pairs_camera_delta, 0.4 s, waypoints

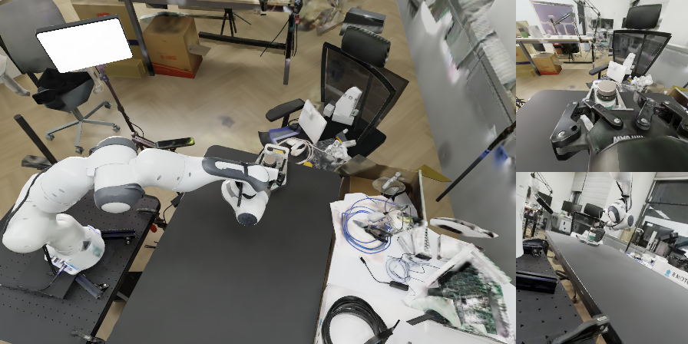R 51 -23 1291, 25 -54 80, 97 20 -16, 84. Camera 1188, -1 -58 -81

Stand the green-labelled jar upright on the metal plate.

position x=-10 y=-3 z=-8 rotation rx=-0.3 ry=-1.1 rz=-0.1 grip=+1
